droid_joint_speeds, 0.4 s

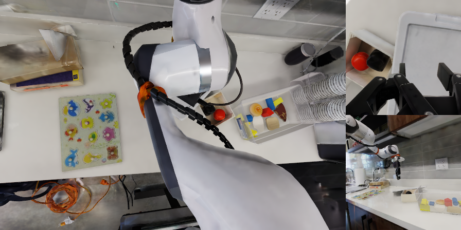R joints 29 28 -27 -90 0 104 41, 630 47 168, -17 -20 -96, 57 78 -27, 48. Camera 454 200 700, 16 -17 -97, -4 -99 17

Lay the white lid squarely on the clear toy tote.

[-0.05, 0.04, -0.01, 0.07, 0.04, -0.07, 0.05, 0.45]
